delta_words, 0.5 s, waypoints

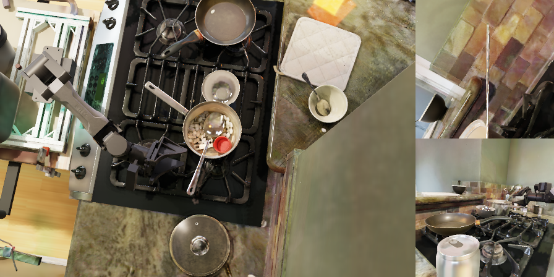R -83 1418 208, 95 2 -30, -18 84 -51, 60. Camera 1582, 0 98 18, 100 0 0

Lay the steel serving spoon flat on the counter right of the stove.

R right 47 down 4 near 19 tipaway 0 close 13
